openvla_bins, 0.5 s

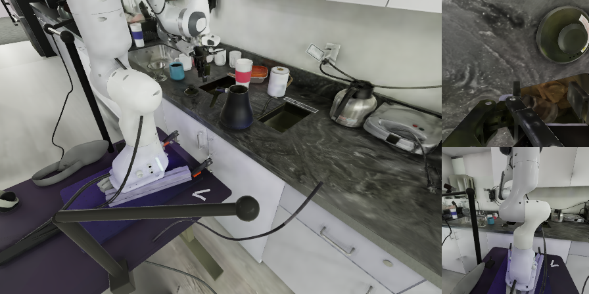R -94 -353 1076, -1 72 70, -48 -62 62, 54. Camera 549, 0 -75 -67

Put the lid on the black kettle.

103 127 142 127 127 129 159
